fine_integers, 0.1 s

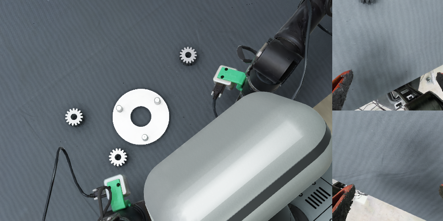R 188 -197 86, -5 12 -99, 38 -92 -13, 89. L 170 131 91, 11 -34 -93, -36 -89 28, 93. Camera 166 62 1037, 13 -11 -98, -64 -77 0
18809,-19701,8650,-29513,-5841,399,8912,16975,13132,9134,27674,-4924,2426,9280

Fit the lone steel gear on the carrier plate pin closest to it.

23794,-19399,9259,-29839,-5950,-20,7952,16975,13132,9134,27674,-4924,2426,9280
